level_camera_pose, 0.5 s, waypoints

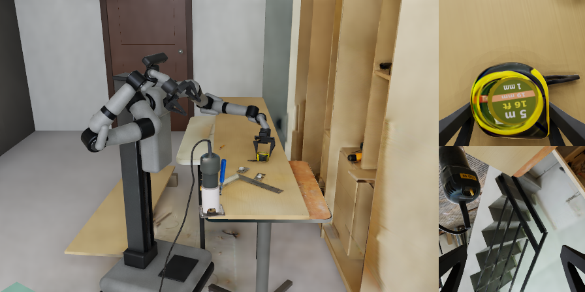R -109 399 1542, 73 64 -22, 57 -40 72, 89. L 227 766 1967, -11 86 -50, -98 0 21, 65. Camera 795, 0 34 94, 100 0 0
R473600636573564478557460572089 L557691742489586450402500521065

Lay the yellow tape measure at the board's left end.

L557691742489586450402499521080
